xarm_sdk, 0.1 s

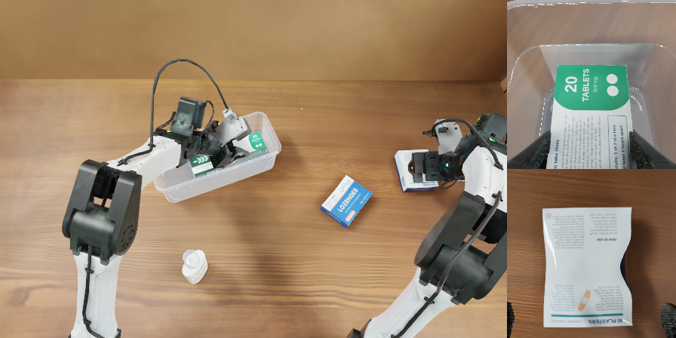R 417 -471 88, 41 2 -91, 5 -100 0, 92. L 492 -15 59, 30 -73 -61, -93 -37 -2, 45. Camera -17 -37 903, 47 -1 -88, 0 -100 1
right.set_servo_cartesian([416.6, -471.0, 88.0, -179.7, -24.5, 2.6])
right.set_gripper_position(841)
left.set_servo_cartesian([491.6, -15.5, 58.9, -178.2, -52.6, -69.7])
left.set_gripper_position(408)

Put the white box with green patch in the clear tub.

right.set_servo_cartesian([417.8, -470.6, 88.1, -179.6, -24.5, 2.9])
right.set_gripper_position(850)
left.set_servo_cartesian([485.2, -15.9, 20.3, -181.6, -50.1, -67.0])
left.set_gripper_position(380)
